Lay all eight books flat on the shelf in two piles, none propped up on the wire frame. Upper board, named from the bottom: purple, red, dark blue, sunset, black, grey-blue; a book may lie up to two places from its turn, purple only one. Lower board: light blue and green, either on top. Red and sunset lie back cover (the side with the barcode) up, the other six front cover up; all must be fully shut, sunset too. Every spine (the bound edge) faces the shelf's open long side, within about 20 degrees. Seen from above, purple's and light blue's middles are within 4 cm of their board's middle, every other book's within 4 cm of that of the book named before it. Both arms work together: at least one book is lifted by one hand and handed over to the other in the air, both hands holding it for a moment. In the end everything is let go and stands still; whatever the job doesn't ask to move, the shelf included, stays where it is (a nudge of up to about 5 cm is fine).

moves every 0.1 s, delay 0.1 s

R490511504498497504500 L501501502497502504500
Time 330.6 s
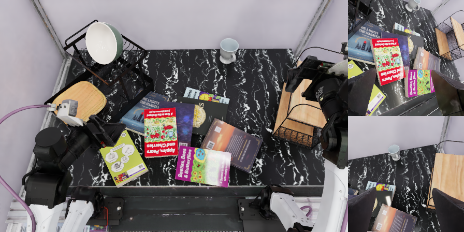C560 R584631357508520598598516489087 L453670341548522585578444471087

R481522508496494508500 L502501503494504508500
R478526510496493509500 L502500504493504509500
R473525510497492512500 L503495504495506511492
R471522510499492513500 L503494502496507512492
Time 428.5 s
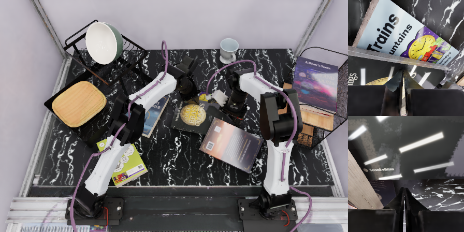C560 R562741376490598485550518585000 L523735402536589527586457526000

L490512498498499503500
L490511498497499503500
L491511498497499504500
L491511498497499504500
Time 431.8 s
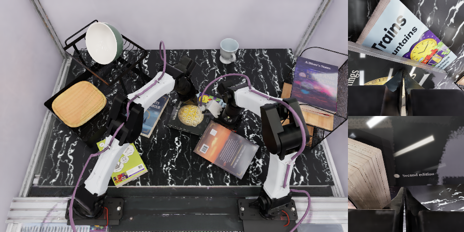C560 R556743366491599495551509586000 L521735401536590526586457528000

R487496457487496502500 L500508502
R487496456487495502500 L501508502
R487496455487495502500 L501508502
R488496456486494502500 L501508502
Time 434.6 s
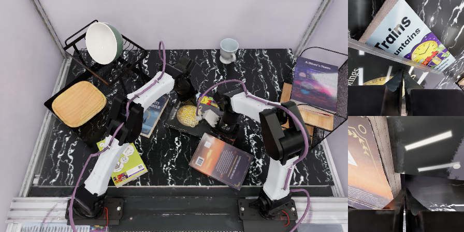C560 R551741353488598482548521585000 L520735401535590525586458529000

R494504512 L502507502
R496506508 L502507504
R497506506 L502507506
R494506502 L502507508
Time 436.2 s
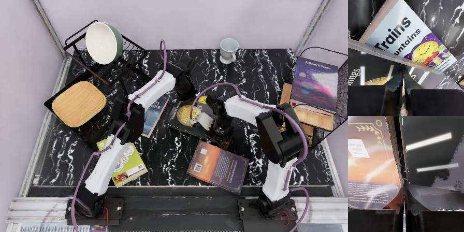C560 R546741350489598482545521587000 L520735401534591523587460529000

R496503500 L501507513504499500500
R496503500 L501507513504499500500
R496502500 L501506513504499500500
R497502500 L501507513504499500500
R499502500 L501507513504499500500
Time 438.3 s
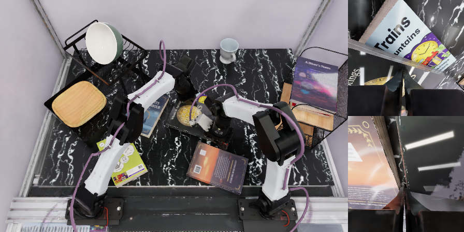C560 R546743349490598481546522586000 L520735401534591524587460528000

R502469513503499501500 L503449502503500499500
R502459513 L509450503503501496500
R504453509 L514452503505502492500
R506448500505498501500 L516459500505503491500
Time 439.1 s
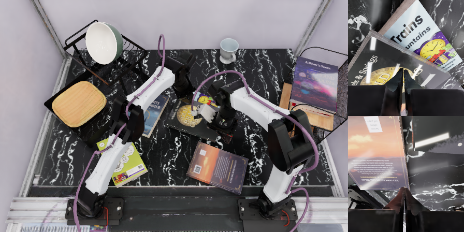C560 R547725350488598485544518588000 L515731400524594522590469532000

R510481465511489499500 L518450487505509483507
R508489461512487499500 L517449482506511480509
R506496463513488499500 L516454479508512478513
R505504464511488498500 L514462475507513477511
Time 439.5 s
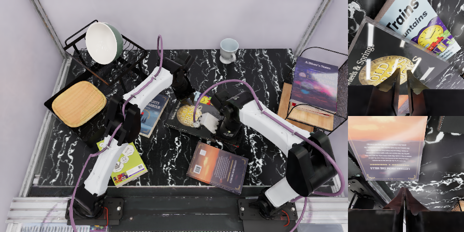C560 R548720338489599493534511593000 L516728395531593518589464527014

R503510466512489499500 L514463475510514475517
R501512470513491500500 L516462476512514473516
R501515472513492500500 L515462475513514473512
R503511471513492501500 L517457473514514472517
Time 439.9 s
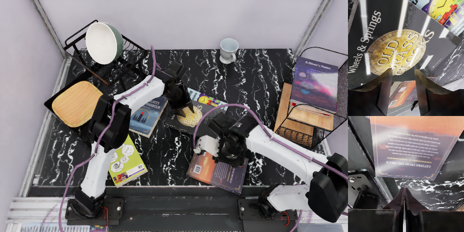C560 R550723323491600497519504598000 L513729383543589514587455520035

R504507470513492503500 L518456472515515471516
R505504471513493503500 L518457472515515473512
R506509477511495503500 L517460468514516472516
R508517484509498502500 L516462465514516472515
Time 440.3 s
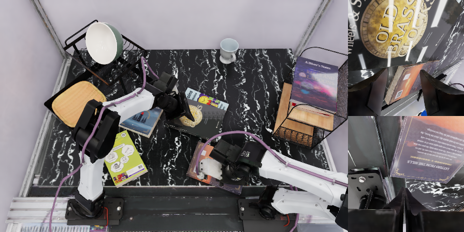C560 R551725311489599506505495600000 L512727373558581514580441510053

R509521489507500500500 L514466465513516473511
R505521497506501501500 L512469463513516472506
R497518504506502503500 L512472464514517471505
R494514508505503504500 L512473471513515474500
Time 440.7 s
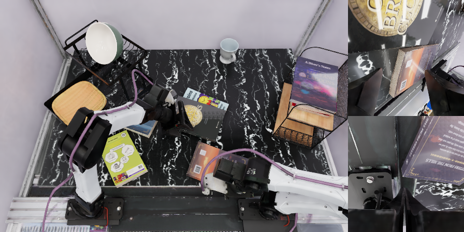C560 R555731305491599507500493600000 L510727363569572512572431502067

R492508509505503504500 L510476474513515474500
R492503508505502504500 L509478476514515472500
R493501508505502503500 L504483471514517471500
R495501507504502502500 L501486470514518471500
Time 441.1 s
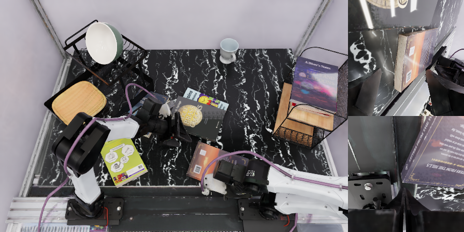C560 R555734305489599508501492600000 L508731353579561508561421493070

R496501507504502502500 L510485475515519472500
R497501506503501501500 L518487478514520474500
R498501504 L520487482512518479500
R499501502 L516483486510514484500
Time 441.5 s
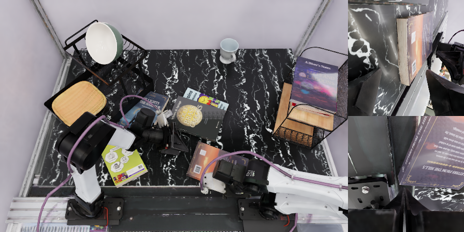C560 R554734307488599511503489599000 L506735345589546502546413484070

L511482487508511488500
R501507500 L508483489506509490500
R501513500 L507484490504508491500
R501512499 L506486489503508493500
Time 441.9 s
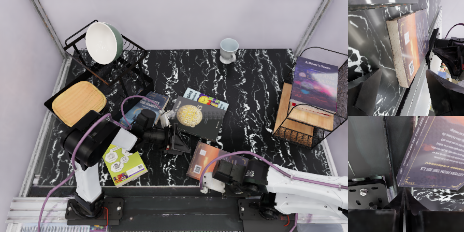C560 R554735307488599512503488599000 L509734345592539500538411476070

R499511500 L506487489503508493500
R496509500 L505489489502507494500
R496510499 L504491492502505495500
R498512498 L502494496501503497500
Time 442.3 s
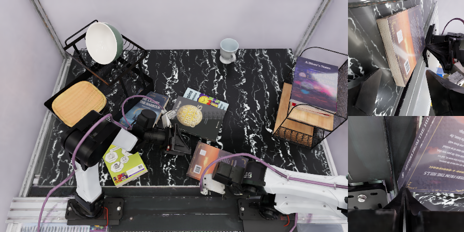C560 R554738307489599512503488599000 L510732343594535496532409473070

R497513498 L501496499
R497515497 L500498500
R496516497
R496517497
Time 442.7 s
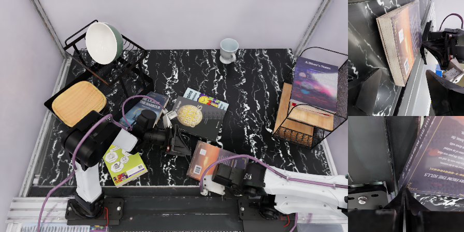C560 R554739306489599513503488599000 L510731342594533494530409471070

R497515499
R497513500
R496511501
R496510501
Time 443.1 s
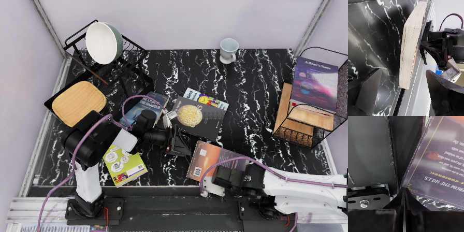C560 R554740306489599512503488599000 L510731342594533494530409471070

R497510501
R497510501
R497510501
R497510501
R497510501
R497510501
R496510501
R497510501
R497510501
R497510501 L500499501501499499500
R497510501 L500500500501498498500
R497510501 L501500499501498496500
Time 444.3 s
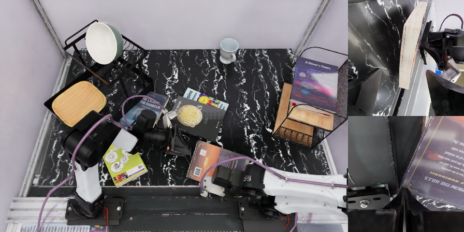C560 R554740306489599512503488599000 L510731342594533494530409472070

R497510501 L501499499502498495500
R497510501 L502498499502498494500
R497510501 L503500499502498495500
R497510501 L503502498501498495500
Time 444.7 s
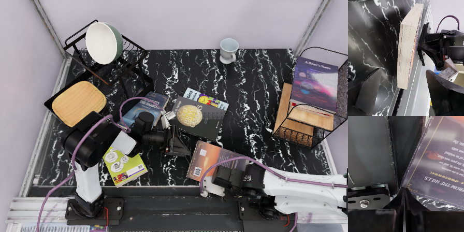C560 R554740306489599512503488599000 L510730341596529497527408472070

R497510501 L503504498501498496500
R497510501 L502506498501498496500
R497510501 L502506498501498496500
R496510501 L503506498501499496500
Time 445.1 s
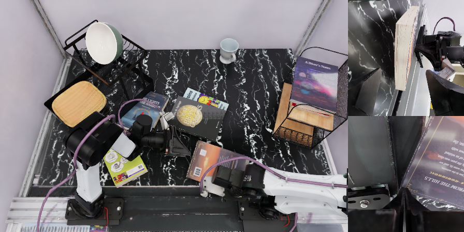C560 R554740306489599512503488599000 L510729340597525499524407471070

R497510501 L505506497500499496500
R497510501 L511506496500502497500
R496510501 L517506495500504498500
R497510501 L524505494500506499500
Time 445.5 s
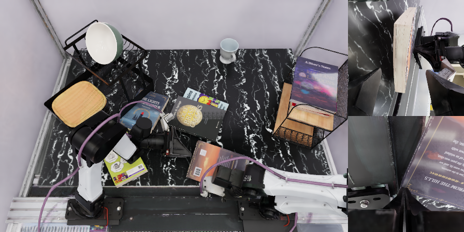C560 R554740306489599512503488599000 L512729339598522499521407471070

R497510501 L532502497501507499500
R497510501 L536501498501507499500
R497510501 L536504497500507501500
R497510501 L524509498498505502500
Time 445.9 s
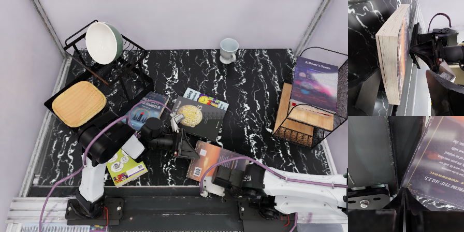C560 R554740306489599512503488599000 L519728337598519493516407468070

R497510501 L513511500498502503500
R496503496 L504511503498500503481
R496496491 L503510503498500502481
R495490478 L503508503499500501460
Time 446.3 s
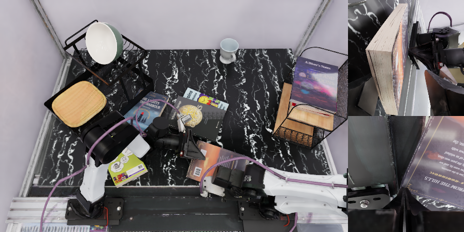C560 R554740306489599513504488599000 L524728336597520489516407467066

R495484466 L504505502500501500460
R497485472498502502500 L504501502500501499460
R493473490503505502514 L504496503502501498476
R489465498502506501506 L503498503502500499477
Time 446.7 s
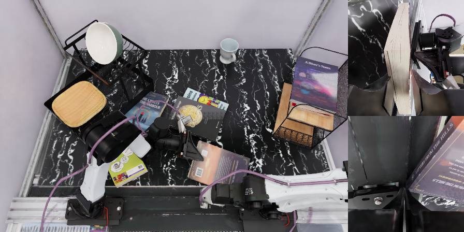C560 R553738301488598519497481598000 L525730336597522488517406470024

R488467500502503501505 L501501502502499500478
R489468513505500500504 L498497502501499500478
R494472526509498498508 L496492502
R494468537511497498507 L493487502
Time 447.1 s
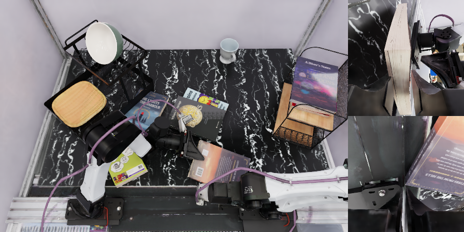C560 R549731301487597521502480598009 L525730336597521487516406470023

R493471533510496498500 L493486502
R494470534511494499507 L491482501
R495468534512492499507 L489478502
R495464539513492499505 L487475502
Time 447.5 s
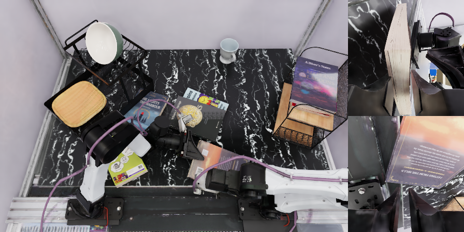C560 R547725309487595528502472596014 L525729336597522487518406470023

R495468534511493500500 L488476502502500498490
R495459539514492501508 L491467512500499496490
R495449545518491502508 L493458521498499495490
R495442547520492504515 L500454531496498493490
